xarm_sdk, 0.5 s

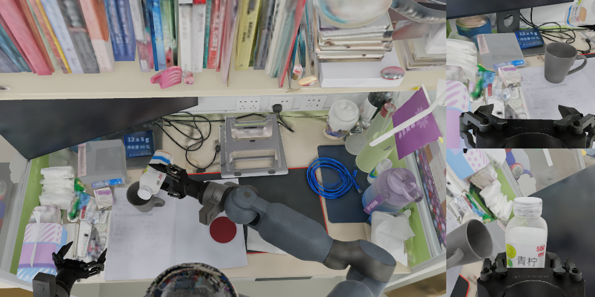R 478 154 183, 44 87 -20, 44 -2 90, 59. L 290 339 104, 78 -19 -60, -23 -97 2, 103. Camera 8 -36 1260, 45 -2 -89, -3 -100 0
right.set_servo_cartesian([477.6, 153.6, 183.1, 102.8, -23.2, 147.9])
right.set_gripper_position(484)
left.set_servo_cartesian([290.5, 339.5, 104.3, 178.5, -53.2, -11.8])
left.set_gripper_position(850)

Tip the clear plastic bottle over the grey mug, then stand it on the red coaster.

right.set_servo_cartesian([421.4, 67.7, 177.7, 120.9, -61.2, 130.2])
right.set_gripper_position(158)
